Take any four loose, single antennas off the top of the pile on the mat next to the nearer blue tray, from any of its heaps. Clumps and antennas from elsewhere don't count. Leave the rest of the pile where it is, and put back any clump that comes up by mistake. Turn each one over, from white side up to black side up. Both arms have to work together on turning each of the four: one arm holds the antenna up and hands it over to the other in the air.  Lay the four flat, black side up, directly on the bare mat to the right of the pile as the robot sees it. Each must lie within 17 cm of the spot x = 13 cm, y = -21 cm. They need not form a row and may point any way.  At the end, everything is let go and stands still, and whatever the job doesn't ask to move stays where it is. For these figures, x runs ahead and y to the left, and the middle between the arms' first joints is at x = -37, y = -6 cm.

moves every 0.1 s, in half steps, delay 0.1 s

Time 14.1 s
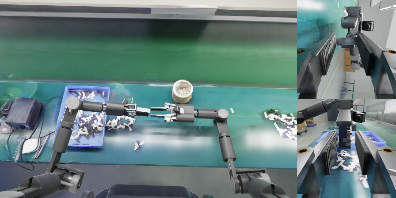C563 R505762365400500504504499600025e597762282 L503762365598517496517401499032e401761291

R483500491
R486500497
R484500501 Le482498501
R488500499498500500476 Le478498504
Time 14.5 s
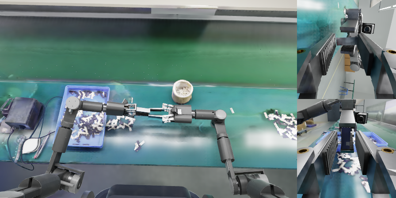C563 R502762364400500504504499600025e596762281 L502761365599517496517401499032e401761291

R496500498498500500476
R498500500500500500486
R498500500502500500491
R500500500502500500491
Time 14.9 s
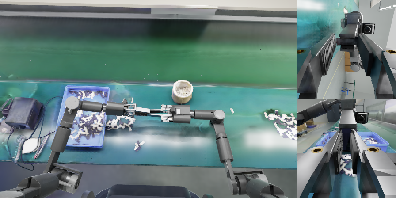C563 R501762364400499504504501600010e595762281 L502762365598517496517401499032e399761291

R500500500500500500491
hold
Le484498501
L500498500498498500514e484498501
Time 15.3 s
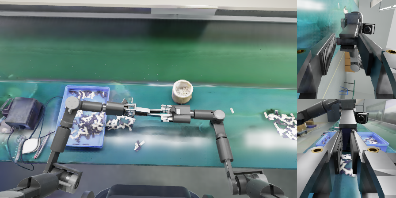C563 R501762364400499504504501600010e595762281 L502762365598517496517401499032e398761291

L498500500500500502510
R504500500 L490498501502500500509
R508500499 L484496499
R516504501507500487491 L478502502499500512500
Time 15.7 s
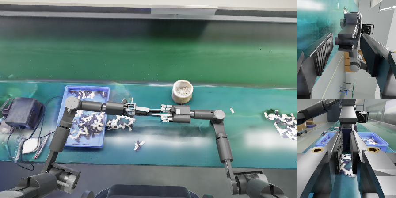C563 R501762364400500504504500600010e596762281 L501761365598517496517401500039e396760292

R524506500512498475491 L476506502498500524500
R528508500514498469491 L480506504500500526500
R528508500516498469491 L480510504500498526500
R528510500516496469491 L482512503498498528500
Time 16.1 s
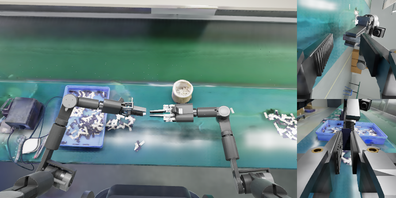C563 R505763364401516503502492600010e602761282 L497763366595532497532405503039e392758295

R526514500516496469491 L484514501500500528500
R526512500516496469491 L486514501500500526500
R526514500514494469491 L486516503500498526500
R524514500514492469491 L488516503500500526500
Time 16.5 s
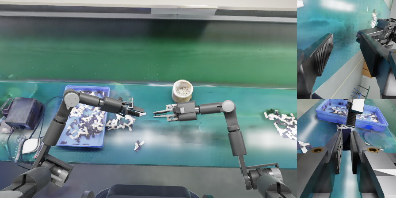C563 R510767363408538503496481598010e609758286 L493767367586550497551414506039e389754301

R524512500514492469491 L488516501500500526500
R524512500514492471491 L488516503500498526500
R522514502514492471491 L490516503500498526500
R522516502512490469491 L492518503500500526500
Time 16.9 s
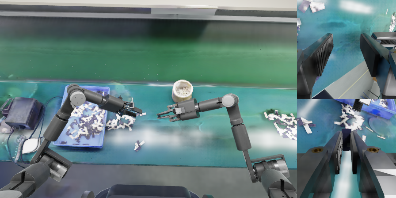C563 R515770363418557503484473595010e614753292 L490771367575567498567426508039e389750307

R522514500512490469491 L492518501500500526500
R520512502512490469491 L492518503500498526500
R520514500510488469491 L492518503500498526500
R518514501510488471491 L494518500500498526500
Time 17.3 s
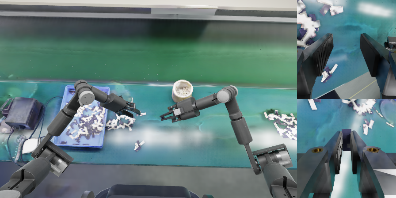C563 R520775362434575502470471591010e616747300 L487776368560580498580441511039e391745313

R518514501510488471491 L494518500500498526500
R518516501508486469491 L494518500500500526500
R516516503506486469491 L494520502500500526500
R514514503506486469491 L496520502500498526500
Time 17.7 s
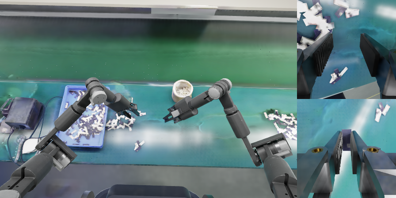C563 R524779362452588501455474586010e614740307 L484780369543590498590458513039e397740319

R512516501506486471491 L496520500500498526500
R504508500505492484491 L500512500501500516500
R504508500503492484491 L500510500501500514500
R510514499502490478491 L496516500499498518500
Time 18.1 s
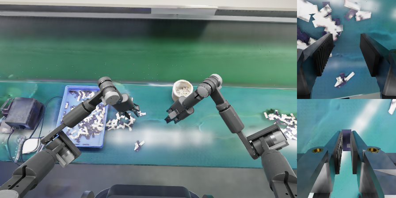C563 R527782362468595501444480580010e610735313 L483783369528596499595473515039e403735323

R506510500503492482491 L500514500501500516500
R504510500501492484491 L500514500501500514500
R506512500501492484491 L498516500501498516500
R504510500501492484491 L500514500501498514500
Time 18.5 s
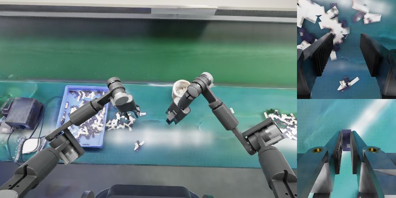C563 R529785362481598500436487576010e605731316 L482786369516599499597485517039e408732325

R504508500501494488491 L502510500501500510500
R500508500501494488491 L500510500501500510500
R500510500499494488491 L500512500501500510500
R498508500499494488491 L500512500501500510500
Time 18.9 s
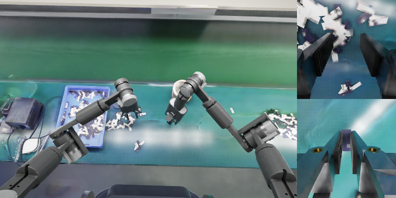C563 R530788362491600500431494572010e601728318 L482788369507600500598493518040e413730326

R500508500499494488491 L500510500501500510500
R500506500501496490491 L500508500501500508500
R500504500502498494491 L500508500500500506500
R500504500 L500508500
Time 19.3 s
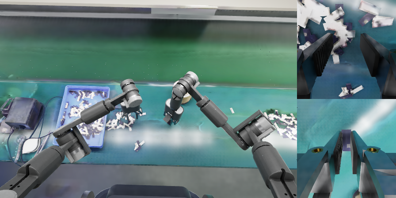C563 R530789362498600500428499570010e597726320 L481790369501600500598499519040e416728327

R500506500 L502508500
R500506500 L500510500
R500506498 L500510500
R500504500 L500508500
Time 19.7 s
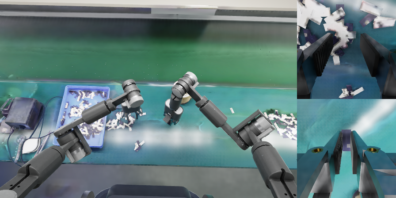C563 R530790362499600500428499569010e596726320 L481790369499600500598501519040e417728327

R500504500 L500508500
R500506500 L498510500
R500504500 L498508500e502510494
R500504498 L500508500e504510494
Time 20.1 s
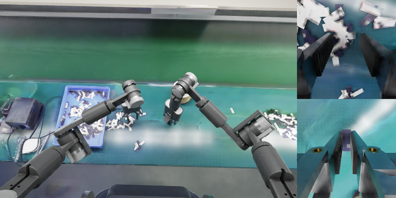C563 R530791362499600500428499569010e596726320 L481791370499600500598501519040e417729327

R500504500 L502508498
R500504500 L500508498
R500504500 L500508500
R500506500 L500508500
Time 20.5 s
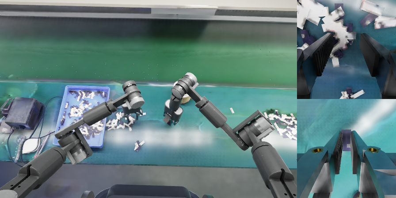C563 R530792362499600500428499569010e596726319 L481792369499600500598501519040e418730326

R500506500 L500508500
L500508500
L500506500
hold
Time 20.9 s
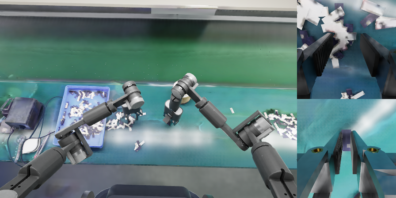C563 R530792362499600500428499569010e596727319 L481793369499600500598501519040e418730326

hold
hold
hold
hold
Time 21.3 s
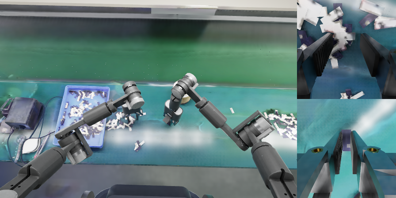C563 R530792362499600500428499569010e596727319 L482793369499600500598500519040e418730326

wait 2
R500504500 L496506500
R500510500 L494512500
R500510498 L494512500
R500508498 L498510500
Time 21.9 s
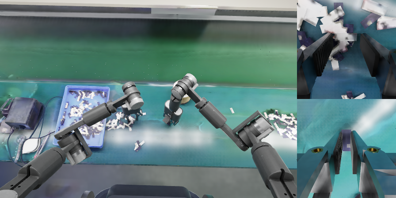C563 R530794362499600500428499570010e597727319 L481795369500600500598500519040e417731325

R500508500 L500508500500500500495
R500506500 L500506500500500500495
R500502500500500500514 L500502500500500500461
R500502500500500500505 L500502500500500500465
